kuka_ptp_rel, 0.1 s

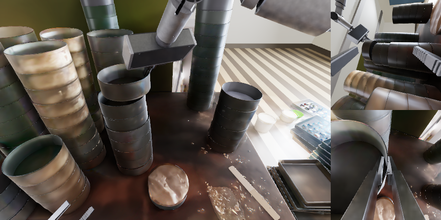R joints 31 99 3 -55 88 73 44, 604 37 412, 62 29 -73, 42 -91 -1, 6. L joints -20 -73 117 -133 30 -42 82, 285 197 210, 73 -62 29, 22 -18 -96, 92. Torso joints 532. Base. Head -4 39. Camera 135 -5 634, 78 -3 -63, -3 -100 1

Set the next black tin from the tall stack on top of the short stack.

R: PTP_REL {A1 -0.17, A2 0.81, A3 0.04, A4 0.99, A5 -0.19, A6 -0.07, A7 -0.09}
R: GRIP(0.0)
